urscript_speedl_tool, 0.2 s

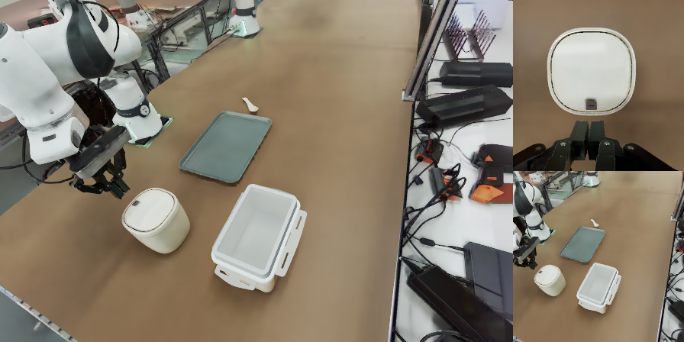R -393 456 364, 0 100 0, -41 0 -91, 0. Camera 645, -9 76 65, 99 11 0

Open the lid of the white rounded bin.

speedl(in_tool([0.013, 0.006, 0.007, -0.01, 0.00, 0.00]), a=5)
rq_move(255)
